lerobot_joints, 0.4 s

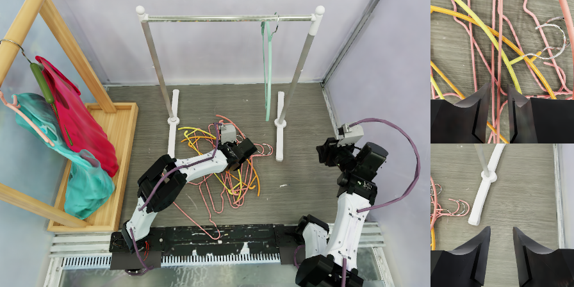R joints -33 48 43 -26 -34 -18, 269 -372 209, 90 9 -43, 9 -100 -1, 34. L joints -57 121 87 -32 -40 -56, 329 -36 39, 70 9 -71, 14 -99 1, 24. Camera -86 28 947, 46 -2 -89, -3 -100 1
{"right_j1.pos": -32.9, "right_j2.pos": 47.8, "right_j3.pos": 43.1, "right_j4.pos": -26.1, "right_j5.pos": -34.1, "right_j6.pos": -17.7, "right_grip.pos": 39, "left_j1.pos": -56.9, "left_j2.pos": 121.0, "left_j3.pos": 87.1, "left_j4.pos": -32.2, "left_j5.pos": -39.7, "left_j6.pos": -55.8, "left_grip.pos": 28}

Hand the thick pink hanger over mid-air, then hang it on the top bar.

{"right_j1.pos": -32.9, "right_j2.pos": 47.8, "right_j3.pos": 43.1, "right_j4.pos": -26.1, "right_j5.pos": -34.1, "right_j6.pos": -17.7, "right_grip.pos": 39, "left_j1.pos": -56.9, "left_j2.pos": 121.0, "left_j3.pos": 87.1, "left_j4.pos": -32.2, "left_j5.pos": -39.5, "left_j6.pos": -55.8, "left_grip.pos": 0}
